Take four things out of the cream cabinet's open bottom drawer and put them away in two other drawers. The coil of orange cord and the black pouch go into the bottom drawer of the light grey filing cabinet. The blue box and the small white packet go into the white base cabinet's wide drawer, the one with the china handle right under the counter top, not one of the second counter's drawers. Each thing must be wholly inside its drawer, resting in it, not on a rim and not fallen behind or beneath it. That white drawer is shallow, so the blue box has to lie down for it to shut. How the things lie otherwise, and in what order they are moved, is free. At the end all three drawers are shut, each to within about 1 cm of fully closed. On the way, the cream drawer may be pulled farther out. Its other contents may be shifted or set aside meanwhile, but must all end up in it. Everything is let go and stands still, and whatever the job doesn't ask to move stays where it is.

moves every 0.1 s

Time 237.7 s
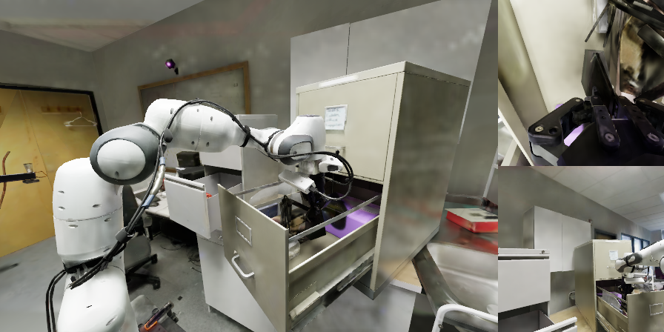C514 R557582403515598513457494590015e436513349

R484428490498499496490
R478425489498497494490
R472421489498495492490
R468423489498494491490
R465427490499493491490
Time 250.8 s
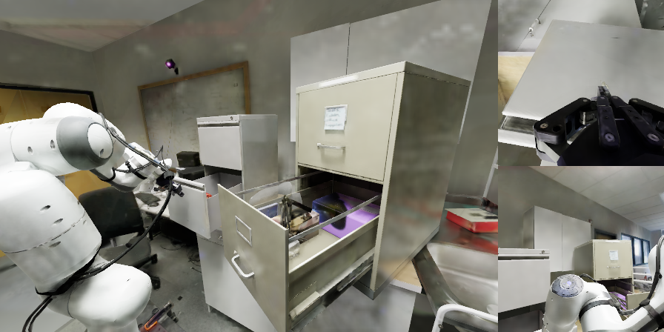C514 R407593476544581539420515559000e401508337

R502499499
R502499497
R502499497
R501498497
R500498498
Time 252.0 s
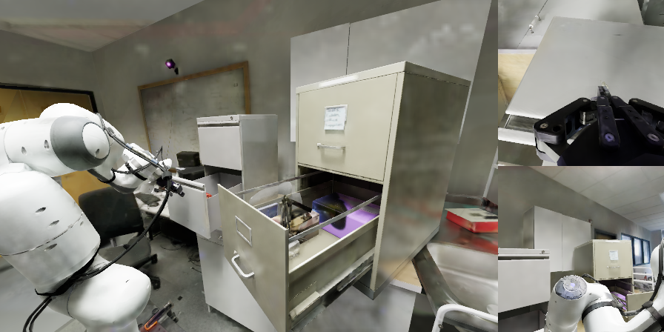C514 R408592475545580541421514559000e401508336

R510501516
R510501520
R510501523
R510500525
R511501527
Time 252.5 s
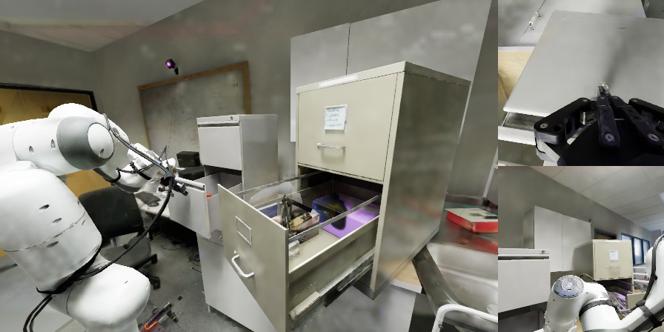C514 R412592478545579541421514560000e402508339

R519500536
R528500547
R537500559
R544500567
R548500573
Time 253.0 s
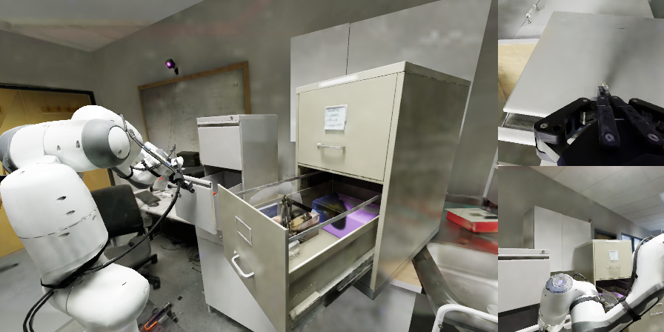C514 R420592489545579541421514560000e406509349

R550500575
R550500576
R550500575
R549500575
R549500574
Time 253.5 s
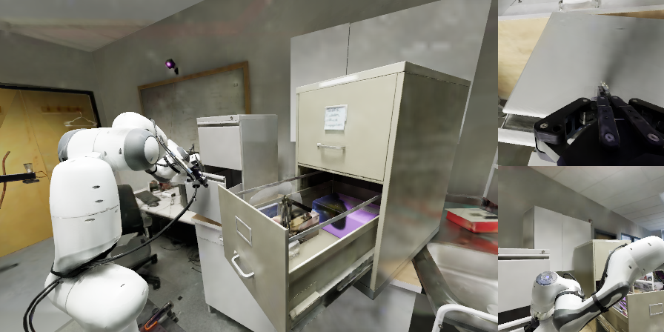C514 R433592507544580541421513560000e413513365

R547500571
R545500569
R539500561498499498500
R534500554498499498500
R527500545498498498500
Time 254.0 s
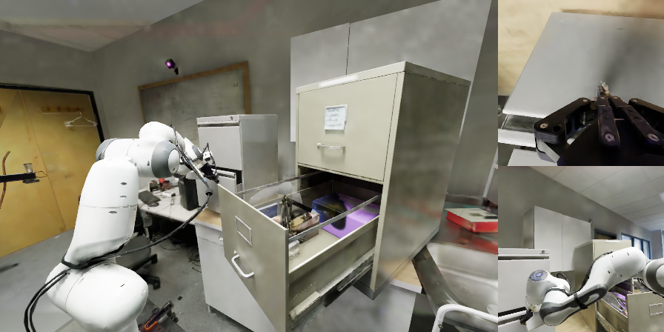C514 R447592526543580541421512560000e420523381

R522500538498498498500
R518500533498498498500
R516501529498499498500
R516501528
R515501527498499498500
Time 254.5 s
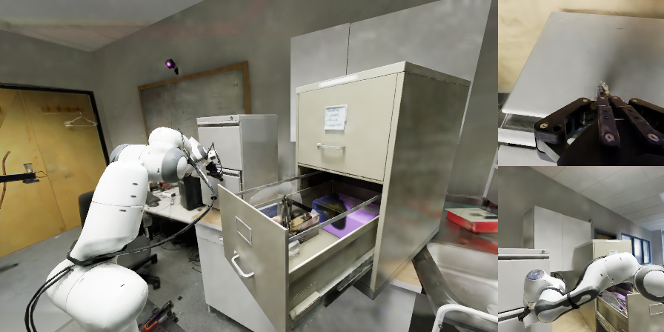C514 R452592533543580541421512560000e423528387

R515501527498498498500
R515501527498498498500
R515501527498498498500
R515501527
R514501526
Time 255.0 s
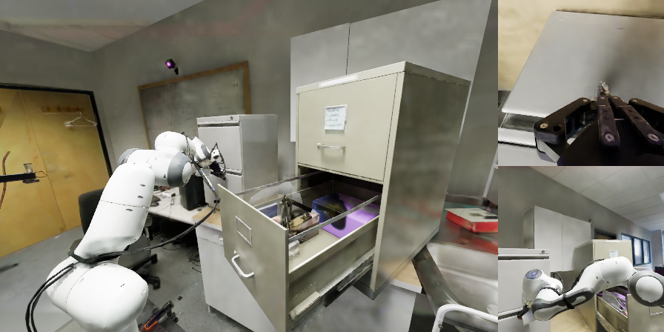C514 R455592538544580541421512560000e424532391

R514501525
R500500500500500500500
hold
hold
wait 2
R496501494
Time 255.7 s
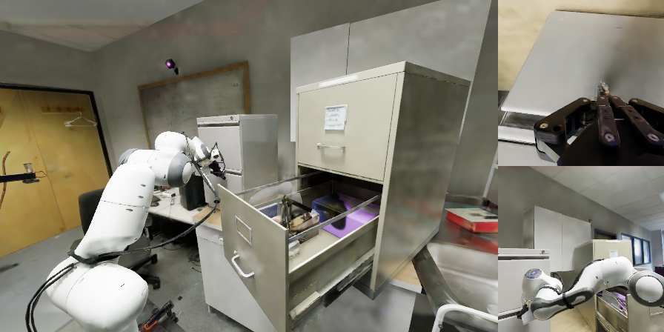C514 R455592538543580542421512560000e424532391

R491502488
R485503480
R481504472
R482505471
R485504473
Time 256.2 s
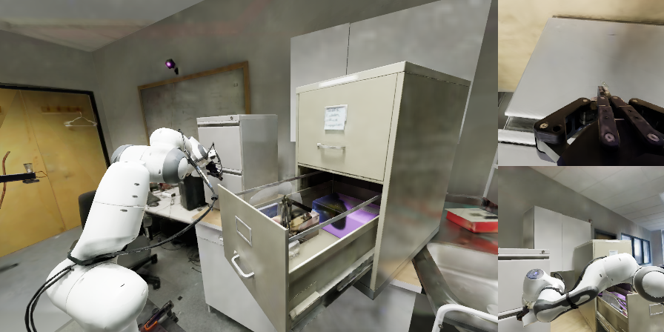C514 R450591534542580543420510559000e423528387

R490504480
R494504486
R497505491
R499505494
R499505495
